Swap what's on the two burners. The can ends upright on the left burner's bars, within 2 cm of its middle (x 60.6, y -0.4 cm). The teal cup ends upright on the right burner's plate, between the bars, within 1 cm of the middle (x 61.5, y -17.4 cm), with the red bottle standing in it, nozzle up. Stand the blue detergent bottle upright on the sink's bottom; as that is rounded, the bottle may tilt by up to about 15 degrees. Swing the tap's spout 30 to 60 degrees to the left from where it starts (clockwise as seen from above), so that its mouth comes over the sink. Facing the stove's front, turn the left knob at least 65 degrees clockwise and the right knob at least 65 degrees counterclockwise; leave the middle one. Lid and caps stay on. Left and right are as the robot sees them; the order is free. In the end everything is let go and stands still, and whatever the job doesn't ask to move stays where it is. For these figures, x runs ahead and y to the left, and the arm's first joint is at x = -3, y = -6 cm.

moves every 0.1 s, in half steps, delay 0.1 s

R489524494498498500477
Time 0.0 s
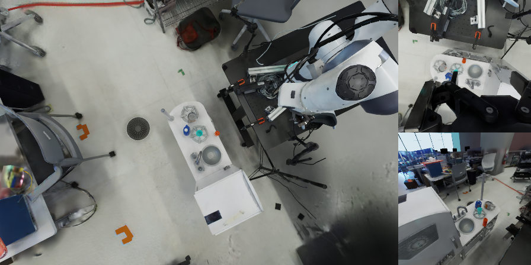C585 R576682290502600506559504419087e663623365

R477546486496496503477
R463570479495494503480
R456584476495492503491
R454590475495492503500
R463566481496492503500
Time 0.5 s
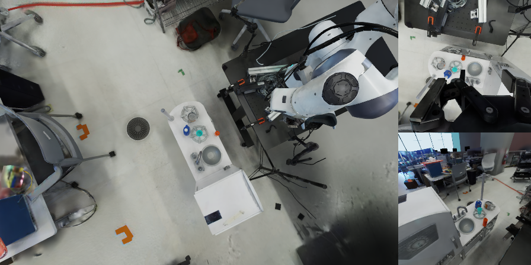C585 R571692287500600504560503420063e661622364

R464566483496492503500
R460566482495492505500
R455576479493490506500
R462562485495492505500
R460566486497492505500
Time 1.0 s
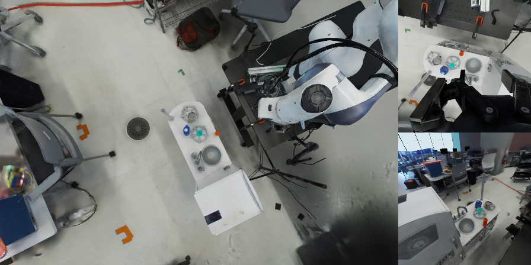C585 R565705283499600501562502422063e656621361

R456568484495492505500
R449578482495490505500
R456564486497492505500
R454568487497492505500
R452570485495490505500
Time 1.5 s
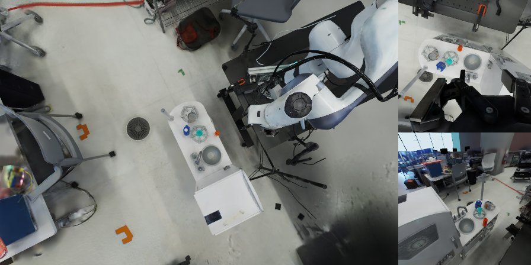C585 R559719279497600498565501424063e648619356

R447578482495490507500
R457564488497492505500
R454568487497492505500
R452570483497490505500
R447578480495490507500
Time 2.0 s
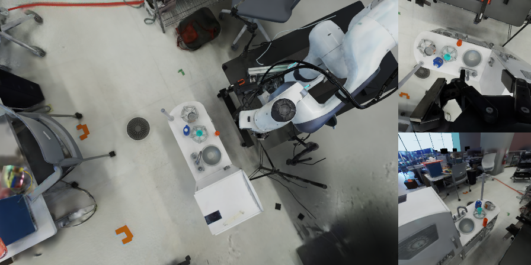C585 R553730276495600495567500426063e640619351

R456566486497492505500
R454570485497492505500
R452572483495490505500
R445578481495490507500
R454564485497492505500
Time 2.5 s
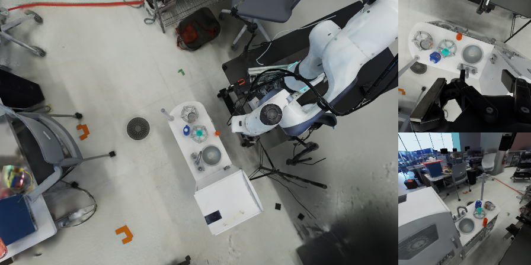C585 R547743272492599492570500428063e630620345

R452568483497492505500
R447570478495490505500
R439576474495490505500
R446562476497492505500
R444568475497492505500
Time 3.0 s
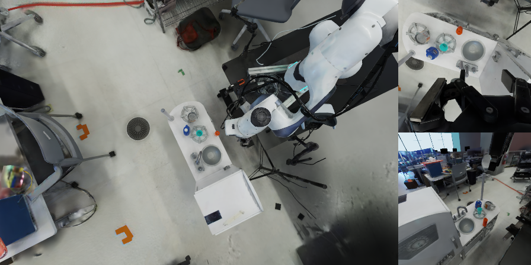C585 R541756270490599489572499431063e618624339

R441572473495490505500
R439580470495490507500
R446566476495492505500
R444570475495492505500
R441572473495490505500
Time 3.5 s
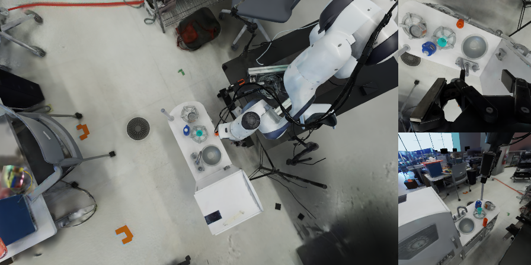C585 R535769266489598486574499433063e606630333

R437580470495490507500
R444566475495490507500
R444572475495492507500
R441574473495490507500
R437582470495490507500
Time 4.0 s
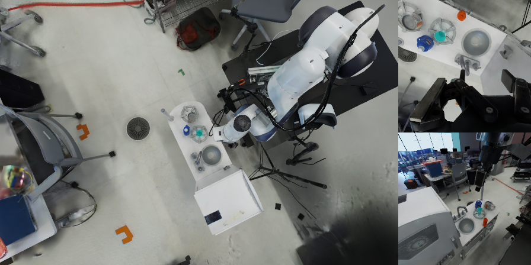C585 R529782263487598483576499435063e596638327

R444568475495492505500
R443572473495492505500
R439576472493490507500
R436582468493490507500
R445568472495490507500
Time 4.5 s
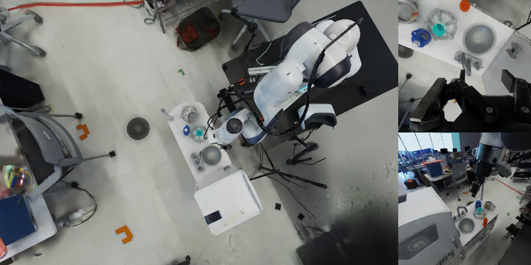C585 R522795259486597480578499438063e586649323

R445572472495490507500
R443576469493490507500
R436582468493490507500
R445568472493492507500
R445572470493492507500
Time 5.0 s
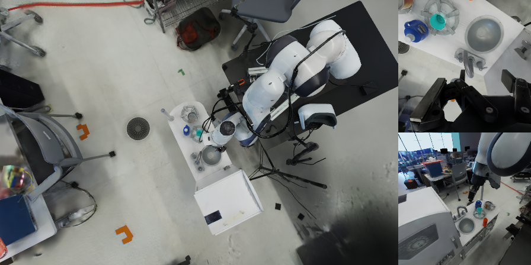C585 R516808256485596478581499441063e578661320

R444576466491492508500
R439584463491490508500
R448566468493492507500
R450570467493492506500
R450574465493494506500
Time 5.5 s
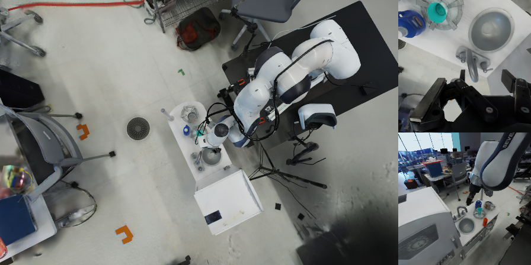C585 R510821253484595475582499443063e572675318

R454570464493494506500
R454580464495494505500
R456588462495494505500
R461568467495496505500
R465568468497496505500
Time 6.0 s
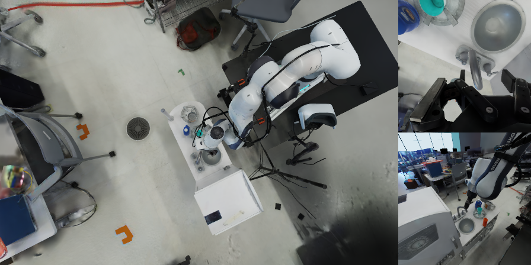C585 R505834249483595473583499445063e569689316

R465566468499496504500
R471562467499496504500
R477558466
R496542468
R512526469
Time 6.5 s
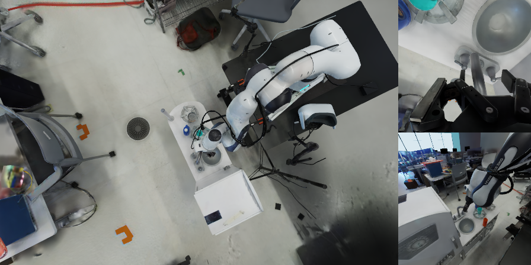C585 R503844245482594472583499445063e569702315

R522512467500506502500
R525502464501516504500
R521498461501528504500
R521496461501532504500
R514494471501526504500
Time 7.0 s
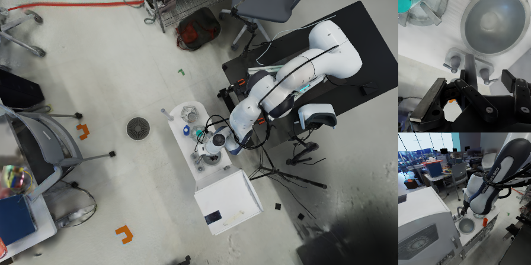C585 R509848240481594473579498439063e573705309

R505492474501524504500
R498490482501524504500
R493490485499522504500
R491490486499518504500
R492490483499516504500
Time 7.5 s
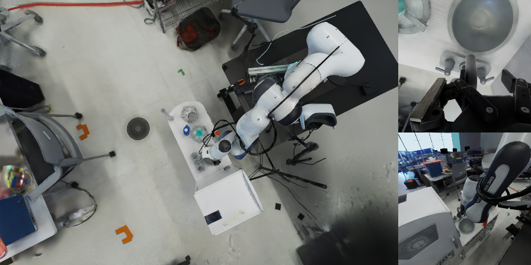C585 R512848235477595476570499429063e580705301

R492490481499518504500
R492490479501518504500
R492492479501514504500
R492494483500510502500
R490496490500506502500
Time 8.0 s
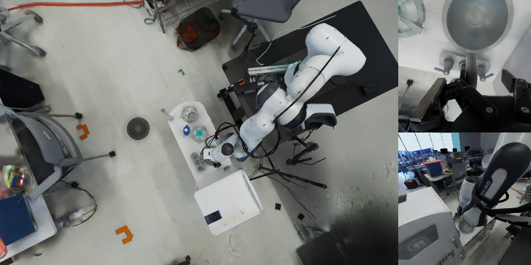C585 R513847233475594478564500423063e583705297

R487498497
R485498499
R487500498
R491500496
R497502495
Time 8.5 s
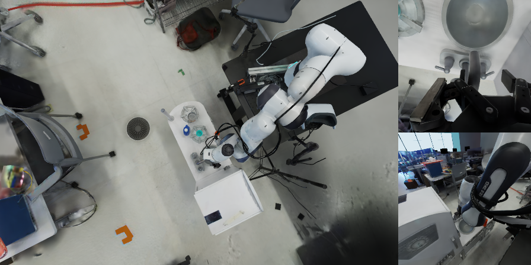C585 R512846233474594479563500422063e584705296

R499504496
hold
hold
hold
hold
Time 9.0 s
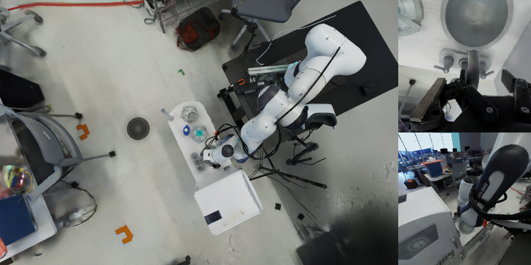C585 R512847232473594479562500422063e585706295

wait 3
R507478505
R512458510
R513436524500498498500
R515418542500496498500
R499428566502488498500
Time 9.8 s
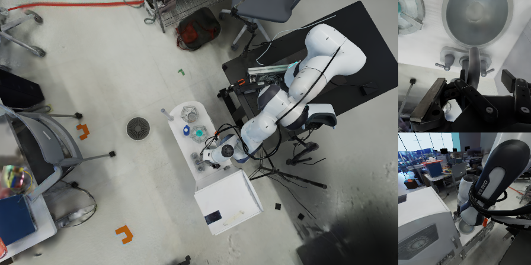C585 R511844232473594479562500422063e584703296

R487446586502480498500
R483464587502476498500
R477480588500472498500
R474486583498470498500
R478488572498470498500
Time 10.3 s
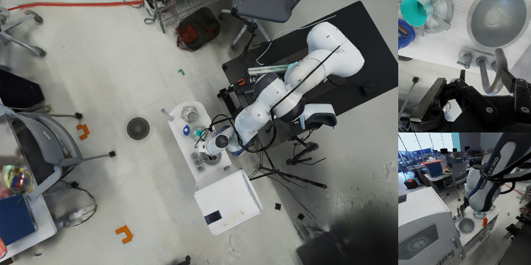C585 R504839246476595480568502426063e576695305

R473488569498470498500
R471488567498470498500
R474490562498470498500
R472494563500470498500
R468496564500468498500
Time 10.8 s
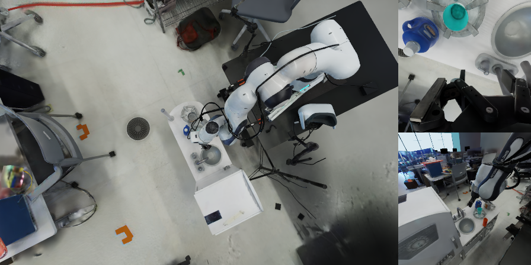C585 R496840262480595477577501436063e567695320

R467498558498470498500
R461500557498470500500
R455502558496468501500
R454504554498470500500
R455504548496470501500
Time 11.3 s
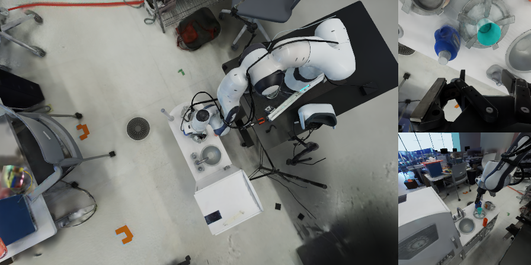C585 R489841277485596476585500448063e561697334

R457504541496474503500
R461502530496476503500
R468502521496478503500
R474500511496480503500
R476498505496482503500
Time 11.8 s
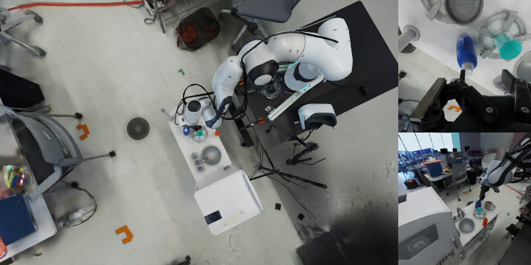C585 R482842288489596475590499457063e559701345

R480496502496484503500
R482494502497486505500
R482494502497486505500
R484494501497486505500
R484494501496486503500
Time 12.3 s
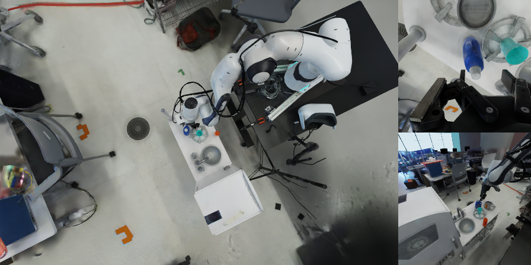C585 R479843291490596475592499461063e559703348

R485494499496488503500
R489492494496490503500
R492492489497490505500
R495492487497490505500
R495492487497490505500
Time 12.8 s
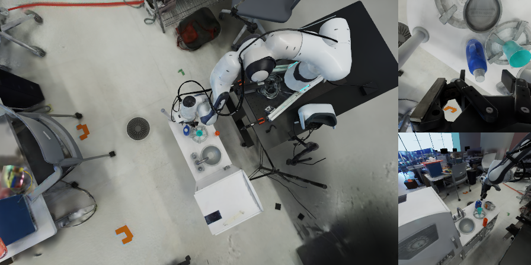C585 R478844293491596474593498463063e559704349

R495490487497492505500
R494492489496494503500
R497494495
hold
hold
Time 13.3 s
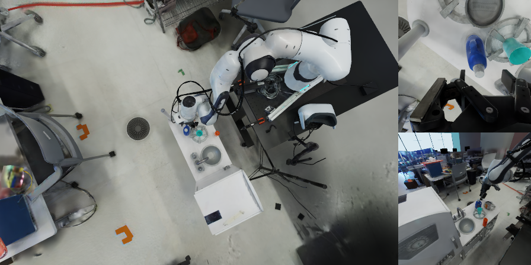C585 R477842291491596473594499466063e559705350

hold
hold
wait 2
R495520495500500500508
R490542490500500500508
R487562484500500500505
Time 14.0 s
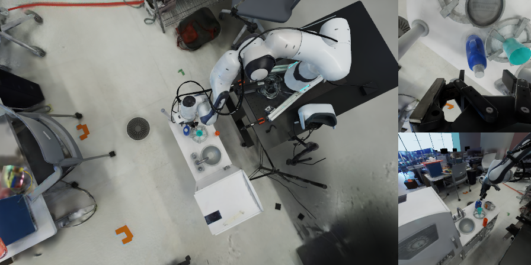C585 R477843291491596472594499467069e559706350

R486572480
R485564478
R483556479
R484546481
R482536483
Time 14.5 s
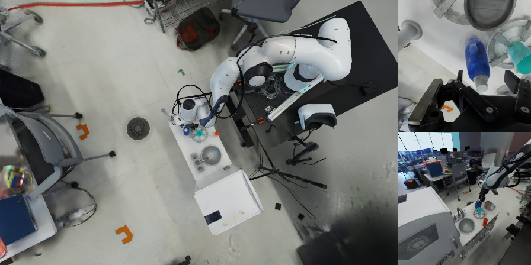C585 R477854289491596472594499467071e561717347

R485530487
R487526486
R489522488e514532467
R491522487e516530466
R493520487
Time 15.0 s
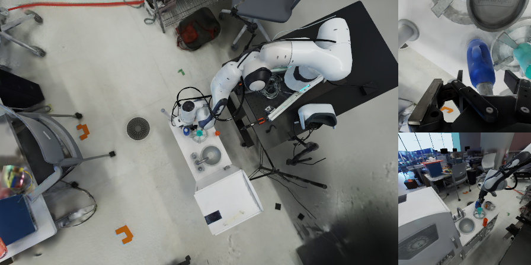C585 R476859288491595472594499467071e563725344

R493518487
R494512491
R493508495
R494504499
R494502499
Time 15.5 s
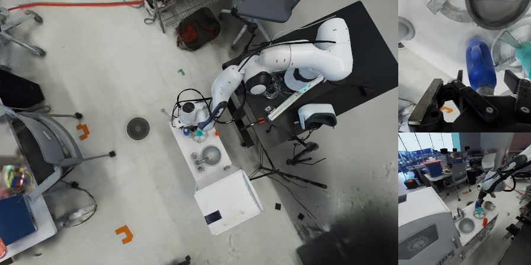C585 R475861286491595471594499467071e564728342

R495500497
R495500497
R497500496
hold
hold
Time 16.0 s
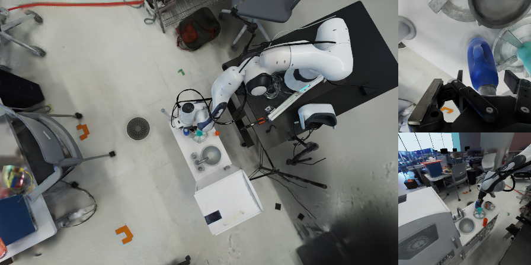C585 R475861286491596472594499467071e565728341

hold
hold
hold
hold
hold
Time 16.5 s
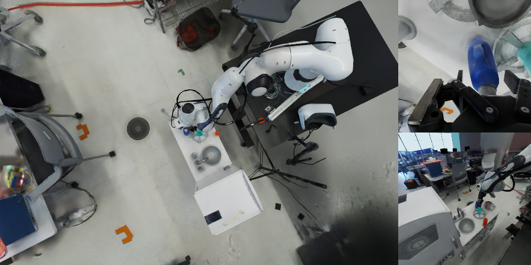C585 R475862286491596473594500467071e565729340

hold
R500498500500500500460
R500498500500500500460
R500498500500500500460
R500498500500500500460
R500498500500500500460
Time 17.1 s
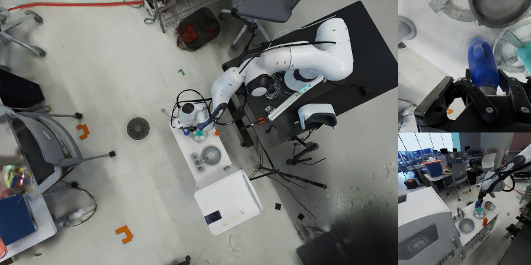C585 R475862286491596473594500467046e565729340

R502498500500500500460
R503480495500500500460
R505462493500500500460
R506444491e477422497
R510428488e473402497
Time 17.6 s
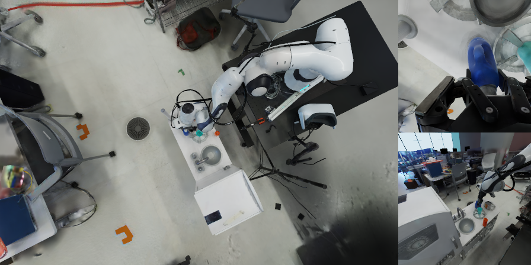C585 R474860286491596472594500467045e565727340

R514422489
R517418492
R522420496
R526422499
R543424489504510499490
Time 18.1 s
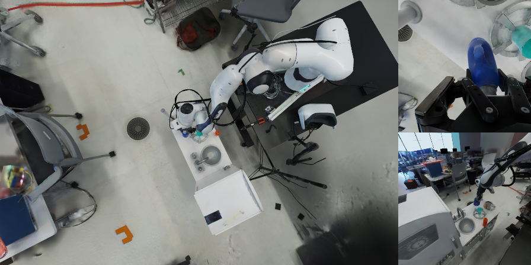C585 R473849282491595471595500468045e562715339

R557426480504518499490
R577446468504528499490
R594464460504534497490
R591478465504532499490
R594486469504534499490
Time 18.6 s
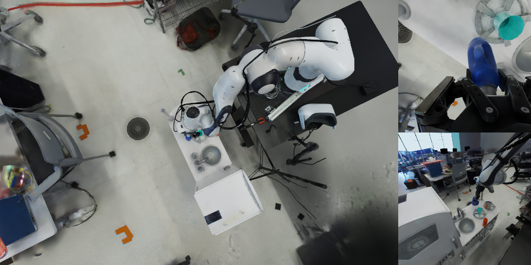C585 R481841274488595472591499458045e561702335

R590488469504538499490
R583486475504536499490
R584484471502536502490
R585484468502538502490
R578484474502536502490
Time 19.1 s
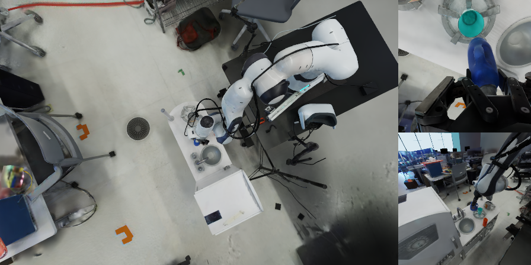C585 R496843266484596476581499441045e566697322

R582484471502536502490
R583484469502538502490
R576484474502536502490
R580486471502538502490
R580486471502538502490
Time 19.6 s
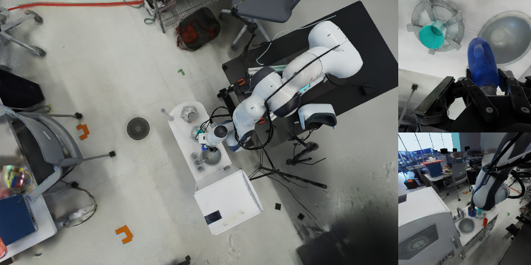C585 R510844257479596480567499426045e574694308

R573486477500536502490
R564502475500532502490
R554518475500530502490
R531532481501524504490
R513548485501516504490
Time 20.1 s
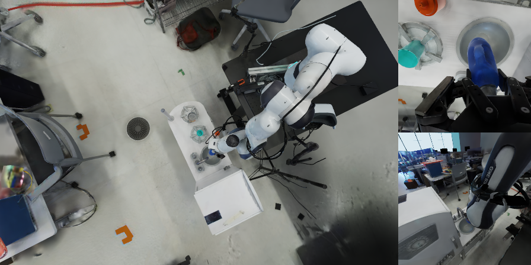C585 R523845249477596484553499415044e585695295

R495558487501510504490
R483562487501508504490
R479564488498508502490
R480564484498506502490
R483566479
